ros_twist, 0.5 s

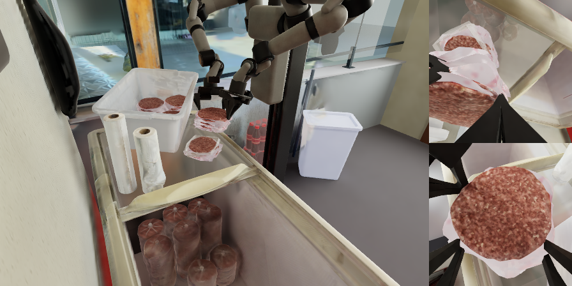R 395 128 151, 28 64 -72, 94 -34 6, 90. L 369 216 157, 34 8 -94, -42 91 -8, 0. Base. Camera 803 934 538, -40 -76 -51, -89 46 0

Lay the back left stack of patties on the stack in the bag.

right_twist: {linear: {x: -0.005, y: 0.009, z: -0.042}, angular: {x: 0.02, y: 0.01, z: -0.03}}
right_gripper: {position: 0.089}
left_twist: {linear: {x: 0.006, y: -0.011, z: -0.040}, angular: {x: -0.02, y: -0.03, z: -0.07}}
left_gripper: {position: 0.000}
cmd_vel: {linear: {x: 0.000, y: 0.000}, angular: {z: 0.000}}
